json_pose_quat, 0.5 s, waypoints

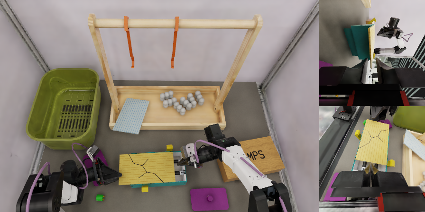R 266 -90 135, -17 90 -41, 97 23 9, 0. L 227 159 101, 33 -94 -8, 1 -8 100, 28. Camera 4 -2 1050, 50 0 -86, 1 -100 1
{"right": {"position": [0.266, -0.090, 0.135], "rotation": [0.401, -0.502, -0.673, -0.366], "gripper": 0.000}, "left": {"position": [0.227, 0.159, 0.101], "rotation": [0.667, 0.725, 0.116, 0.122], "gripper": 0.028}}

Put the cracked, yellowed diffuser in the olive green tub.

{"right": {"rotation": [0.404, -0.504, -0.672, -0.363], "gripper": 0.001}, "left": {"position": [0.231, 0.143, 0.098]}}
